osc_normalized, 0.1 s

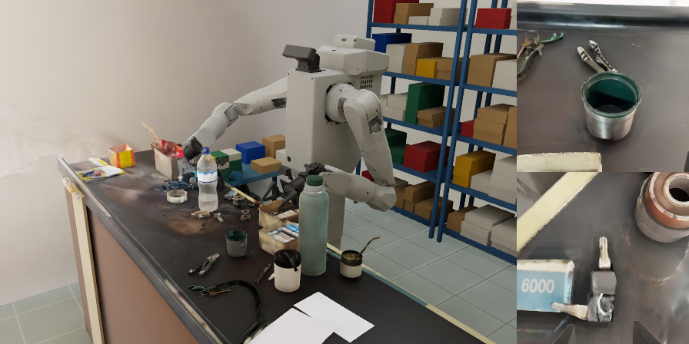R 394 -215 56, -42 48 -77, 76 65 -1, 31. L 449 246 161, 94 -1 -35, 0 -100 2, 89. Camera 1366 1490 844, -53 -77 -34, -82 57 0

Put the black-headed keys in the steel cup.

[-0.009, 0.001, -0.005, -0.004, -0.001, 0.003, 0.29, 0.000, 0.000, 0.000, 0.000, 0.000, 0.000, -0.98]
